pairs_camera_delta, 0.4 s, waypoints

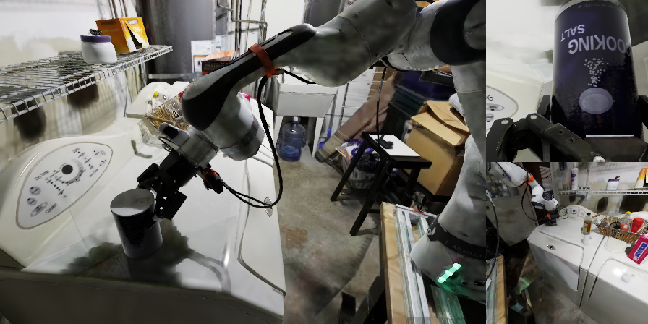R -230 116 510, -64 76 -10, 61 44 -66, 84. Camera 468, 5 -85 -52

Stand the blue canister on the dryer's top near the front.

position x=-1 y=+3 z=+3 rotation rx=+0.9 ry=+0.8 rz=-0.7 grip=+1
